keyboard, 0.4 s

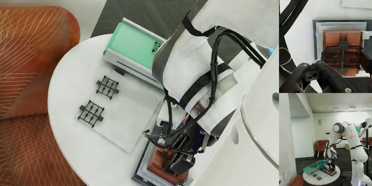R 358 630 435, 0 100 0, 34 0 94, 62. Camera 702, 30 69 66, 92 -40 0

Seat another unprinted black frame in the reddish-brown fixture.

> f5 w2 x41
